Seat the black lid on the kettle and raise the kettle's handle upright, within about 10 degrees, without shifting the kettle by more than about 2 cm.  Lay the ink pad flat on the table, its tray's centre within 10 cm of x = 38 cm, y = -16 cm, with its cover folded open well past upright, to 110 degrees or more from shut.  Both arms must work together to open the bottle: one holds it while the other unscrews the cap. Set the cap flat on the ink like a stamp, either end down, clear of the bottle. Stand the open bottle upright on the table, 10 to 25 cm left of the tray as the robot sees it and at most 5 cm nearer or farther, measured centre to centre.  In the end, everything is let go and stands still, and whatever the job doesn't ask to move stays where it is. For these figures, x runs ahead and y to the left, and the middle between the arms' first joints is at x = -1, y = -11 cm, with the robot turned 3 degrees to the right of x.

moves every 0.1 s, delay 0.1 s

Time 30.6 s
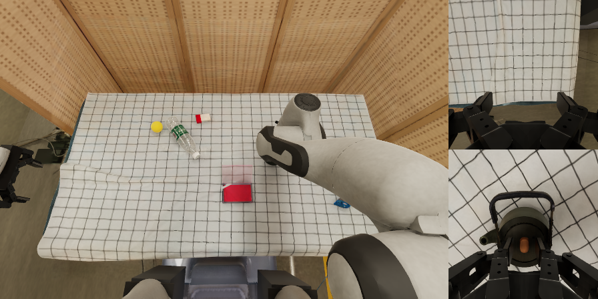C568 R551699333500600500442500419030e554565238 L366643286501600499495499400085e424552185

R518464486506500509470
R525487478509500514470
R520511483507500510473
R517508487507499509483
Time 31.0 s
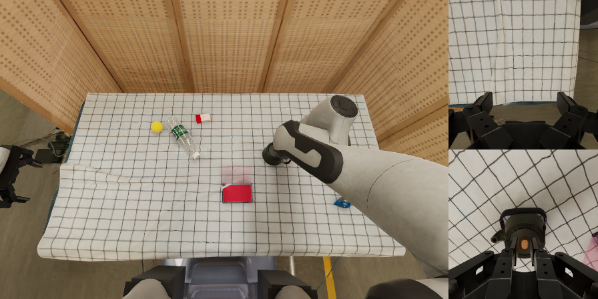C568 R560689328487599509441500419013e558559228 L366643286501600499495499400085e424552185

R512499489509499513492
R518501486507500510500
R524505483507500509500
R513503488509499513500
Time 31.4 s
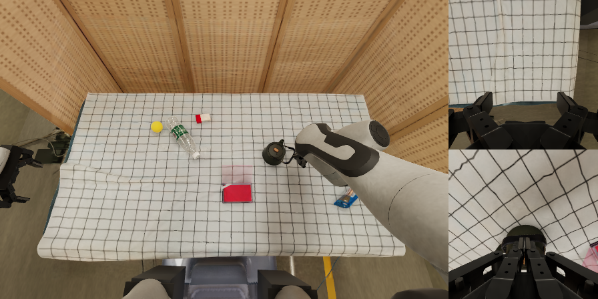C568 R567691322474595518441499419001e562557225 L366643286501600499495499400085e424552185

R514503487508499510499
R512510492506499508499
R494515502507499510499
R490525505507500510499
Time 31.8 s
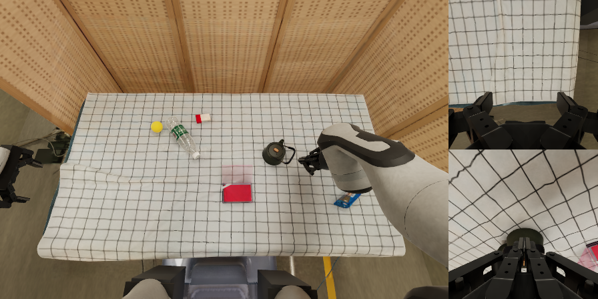C568 R571693319460588528442499419001e565558225 L366643286501600499495499400085e424552185

R496527506505500507499
R489506511503500503499
R487490510
R492479506498500495499
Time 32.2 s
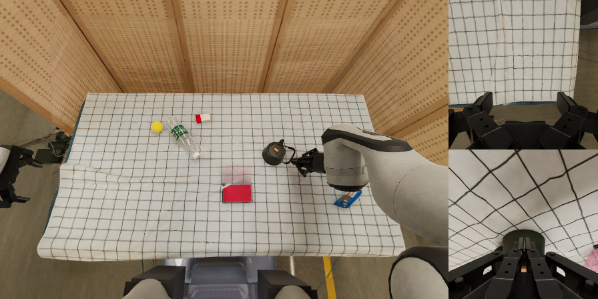C568 R568701322453582533442499419001e568562232 L366643286501600499495499400085e424552185

R492479503494499492499
R489481505491500488499
R488482507490500486499
R488485507489500485499
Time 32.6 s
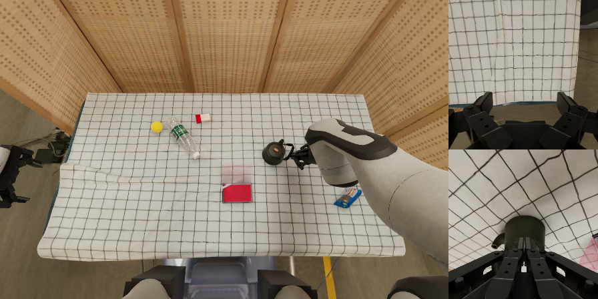C568 R564692324464590526442500419001e563559227 L366643286501600499495499400085e424552185

R487486508488500484499
R488489509488500484499
R489490509488501484499
R492495508489501485499
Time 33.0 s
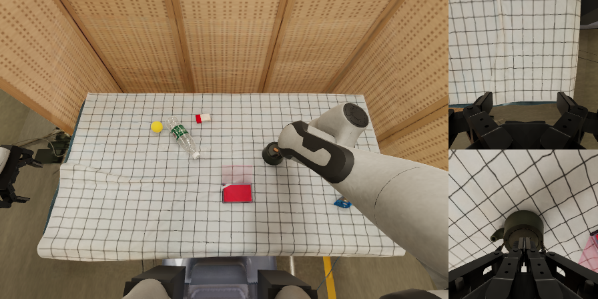C568 R558687328485598511442500419001e558558226 L366643286501600499495499400085e424552185

R494497507490500485499
R498499504494500491499
R501499501498500497499
R510480495
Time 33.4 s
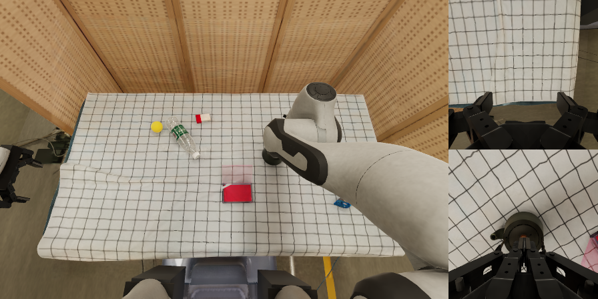C568 R555686330500600500442500419001e555559229 L366643286501600499495499400085e424552185

R514460490
R515446494500500500540
R517451499499500500540
R518459505499500500540
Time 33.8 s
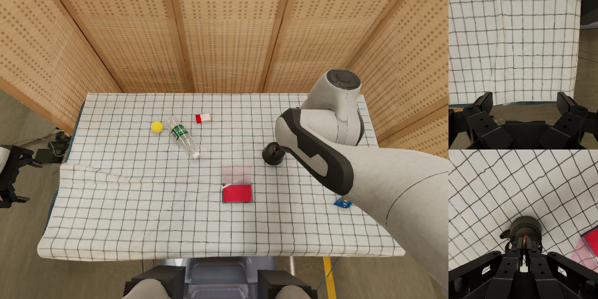C568 R560669329500600501442501419009e556556220 L366643286501600499495499400085e424552185

R518458505499500500540
R510472501500500500534
R502492499499500500525
R498507499499499500516
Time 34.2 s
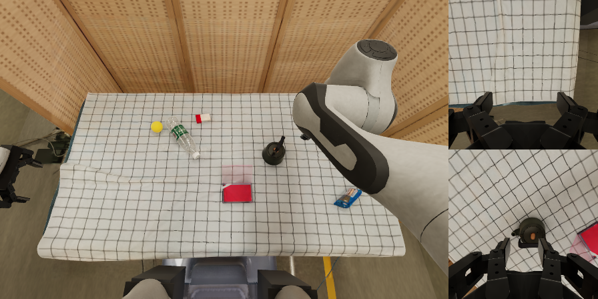C568 R566655330500600500441500419043e557554216 L366643286501600499495499400085e424552185

R499503501500500500508
R501497500
R501498499
hold
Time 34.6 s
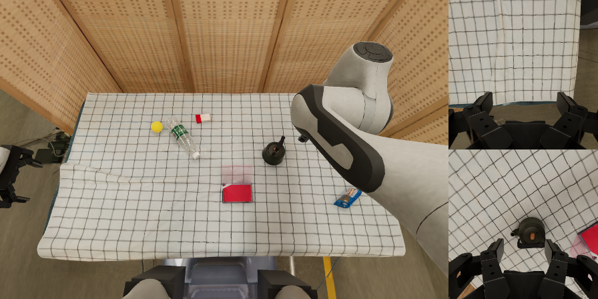C568 R565657330500600500441500419055e557554217 L366643286501600499495499400085e424552185

hold
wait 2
L502503510500502502500e499499507
L510511536499508509500e498497526
L527524573499516517500e498496553
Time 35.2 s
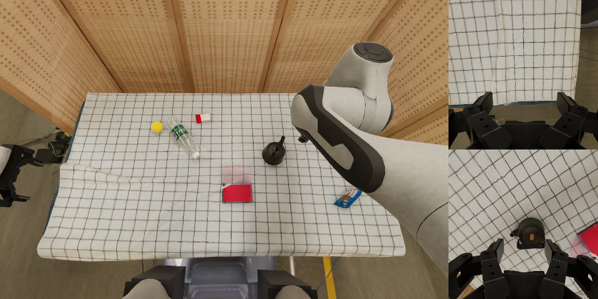C568 R565657330500600500441500419055e557554217 L366643288498600499492499400085e424552188

L556540604500523520500e503499577
L589553614503530519500e512507587
L619563605506534515500e523515584
L577539556505520507500e515511546
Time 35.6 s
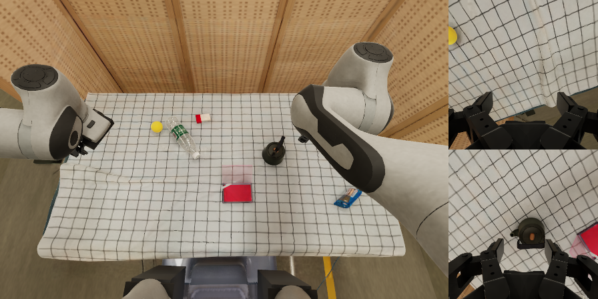C568 R565657330500600500441500419055e557554217 L396662329473596508454495411085e427553215

L585542539504520503500e521515540
L601546533505527501500e526519539
L596545524504519499500e524517535
L578544507501512498500e521518530
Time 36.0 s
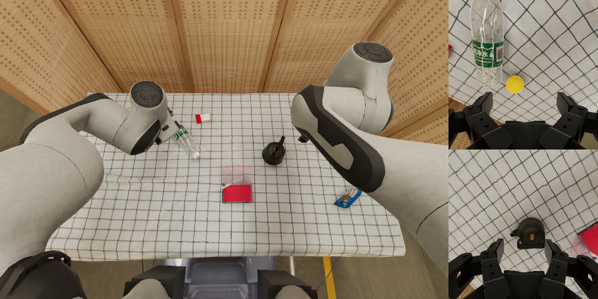C568 R565657330500600500441500419055e557554217 L440682345476594523427498432085e436559233

L529511509503510499500e506507510
L530510501502507499500e506505506
L515509496
L492496504
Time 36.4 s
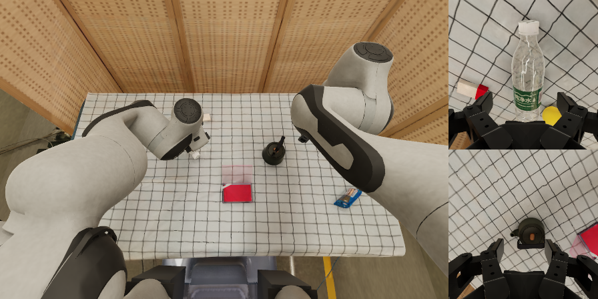C568 R565657330500600500441500419055e557554217 L457691346480594527419500441085e441564241

L494496502
L504501498
L502501499
L496500502
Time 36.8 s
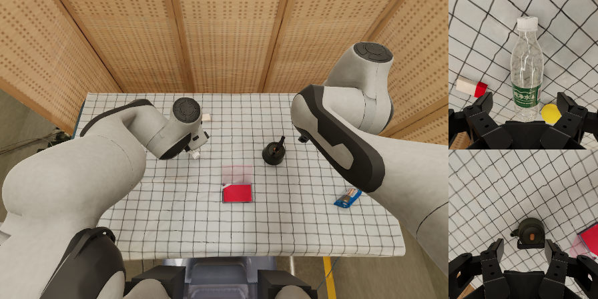C568 R565657330500600500441500419055e557554217 L456690347480594527419500441085e441564241

L497499502
hold
hold
hold
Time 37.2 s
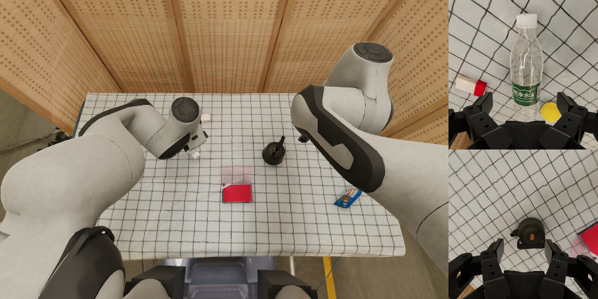C568 R565657330500600500441500419055e557554217 L455690347479594528419500441085e441564241

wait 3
L496514504
L491528508500499500500
L490533511
L493526510
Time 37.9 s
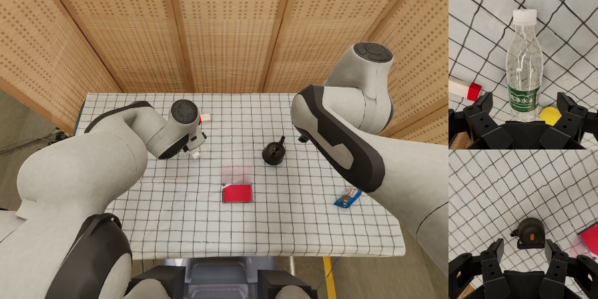C568 R565657330500600500441500419055e557554217 L453697349479594527420499440085e442567245

L496516507
L496514505
L497510503
L498508504
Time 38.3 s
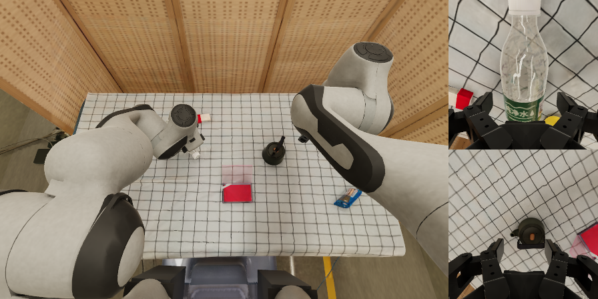C568 R565657330500600500441500419055e557554217 L451705351479594527420499440085e443572251

L499506504
L498509503
L498509503
L498506503
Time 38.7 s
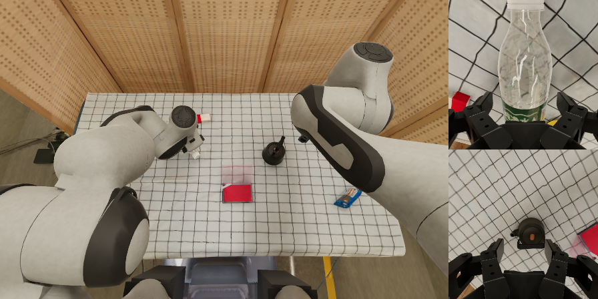C568 R565657330500600500441500419055e557554217 L450708352479594527420499440085e443574254

L499505503
L499507502
L499505502
L499502502
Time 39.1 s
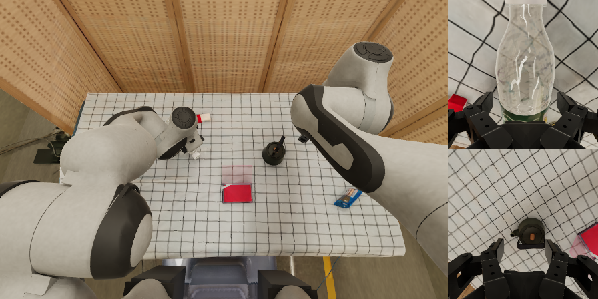C568 R565657330500600500441500419055e557554217 L450711353479594527420499440085e443576255

hold
hold
hold
hold
L500500499500499500460
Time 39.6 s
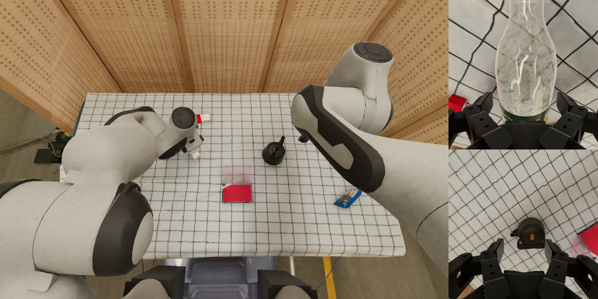C568 R565657330500600500441500419055e557554217 L450711354479594527420500440085e443576256

L500499499500499500460
L500499499500500500460
L499499500500500500460
L499500500500500500469
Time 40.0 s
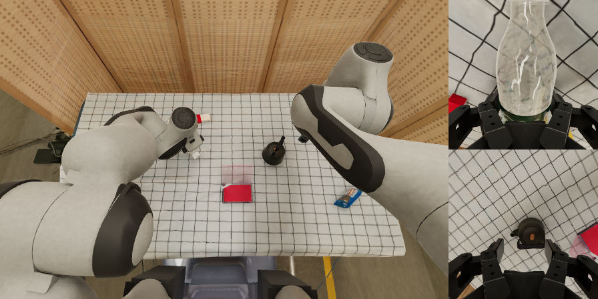C568 R565657330500600500441500419055e557554217 L450711353479594527420500440059e443576255

L500501500500500500472
L500480500500500500473
L500459500500500500473
L500444499
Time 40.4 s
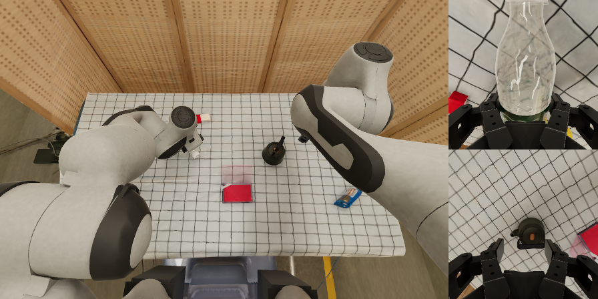C568 R565657330500600500441500419055e557554217 L449707354479594528420500440057e443574253

L500446498
L501475498
L501495499
L501506499
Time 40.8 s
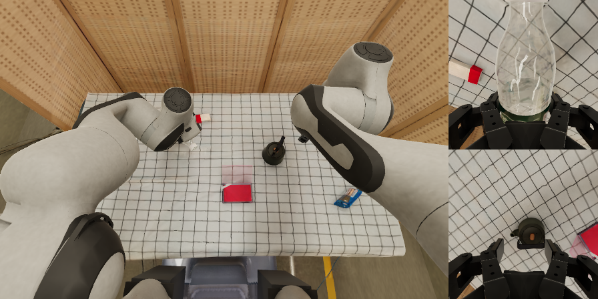C568 R565657330500600500441500419055e557554217 L449689354478594527420499440057e440566244

L501502501
L500497501
L500498500
hold
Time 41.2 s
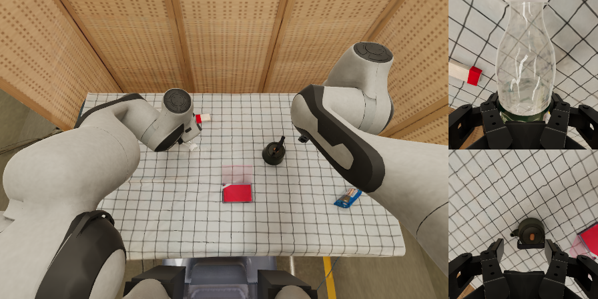C568 R565657330500600500441500419055e557554217 L449690354479594527420500440057e440566245

hold
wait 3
R489498495 L504497490497496493490
R478497490 L507495481495493486490
R469495486 L507492474493492484490
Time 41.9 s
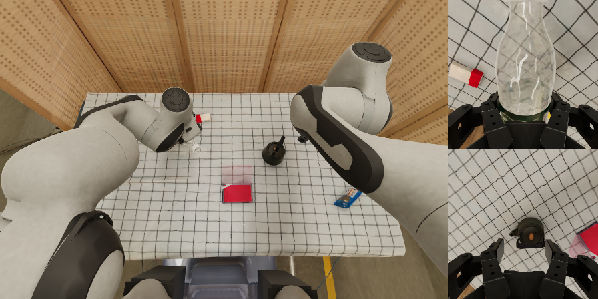C568 R563656330500600499441500419055e557554216 L451690352484596524423503436057e439565244

R471494486 L507491475494492485490
R475495488 L511493476494492484490
R475496488 L510493476494492484490
R473496488 L507493475494492484490
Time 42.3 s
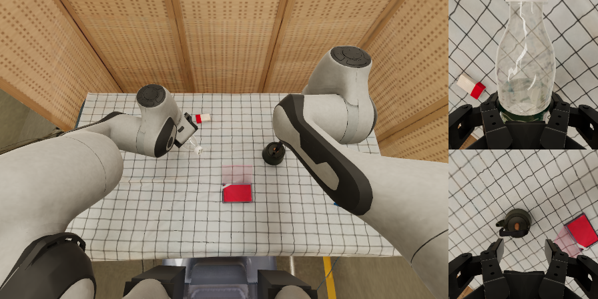C568 R551654325500600500441500419055e555553211 L454687342504599515434514426057e434561237

R473495487 L509493476494492484490
R473495488 L511495476494492484490
R473496488500499500500 L509496476494492484490
R473496488 L508496477494492484490
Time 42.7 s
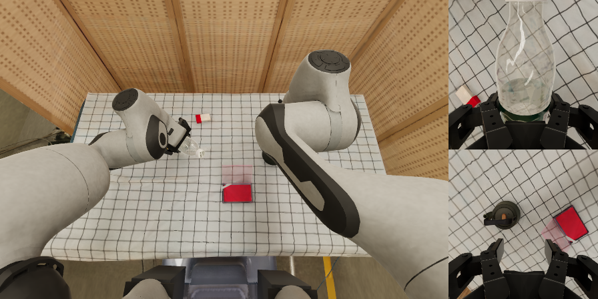C568 R540652320501600500442500419055e553552207 L458685332525596508448520417057e432558232

R473496487 L508496477495492485490
R473496487 L509497477495492485490
R473497487 L510498476495492484490
R473497488 L509499476494492484490
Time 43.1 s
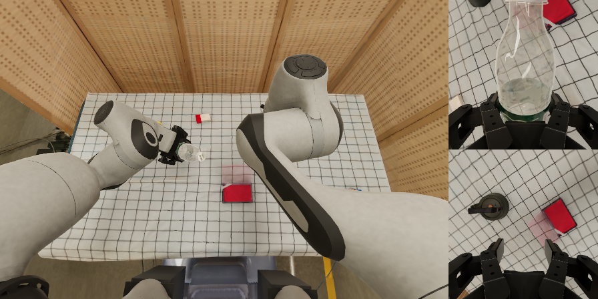C568 R529651316501600500442500418055e552551204 L461684323546589504464523410057e431556228

R473497487 L507500477494492484490
R473497487 L508500477494492485490
R473498487 L508500477495491485490
R473499488 L508500477495491485490
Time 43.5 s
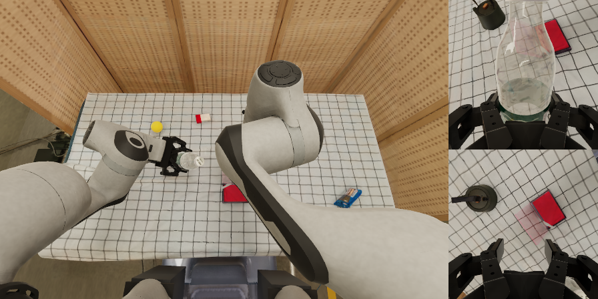C568 R518650311501600500442500418055e551551201 L464684314564577504481520404057e430555225

R473499488 L508501477495492484490
R473499487 L508501478495492484490
R474499487 L507501478494491484490
R473499487 L508501477494491485490
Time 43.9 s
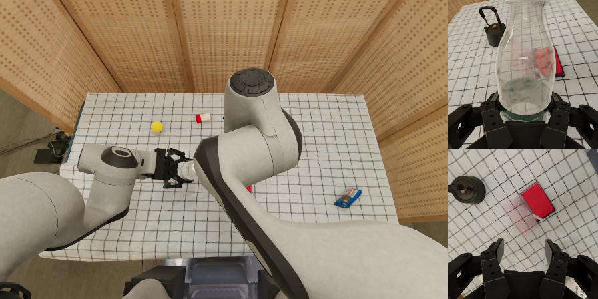C568 R506649306501600500442500418055e550551200 L468684305579560507498515401057e428555225

R473500488 L508501477495492485490
R473500488 L508502479495492485490
R473500489 L508503478494492484490
R473501489 L505510484496494488490
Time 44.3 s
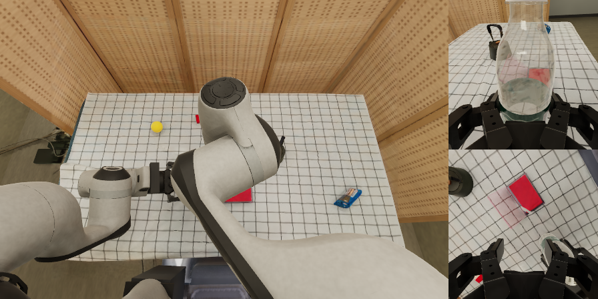C568 R495649301501600500442500418055e548551200 L471685295590542514513504401057e426556226

R472501489 L503515489498496492490
R472501488 L501514496499498497490
R472501488500499500500 L501510499
R475501490 L499504501
